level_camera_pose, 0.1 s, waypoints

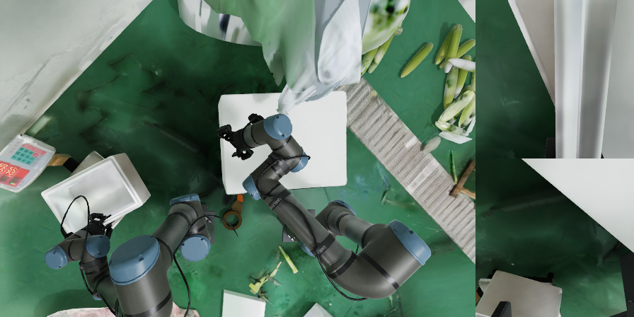R 62 980 -46, -45 87 -22, 67 16 -73, 87. L -457 1186 -389, 19 98 10, -47 0 88, 24. Camera 1441, 11 99 -10, 99 -11 0
R516745238455587478567516427087 L386796153519598510453500588024

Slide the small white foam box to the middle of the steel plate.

R516745238455587478567516427088 L384797155515598515430500571000
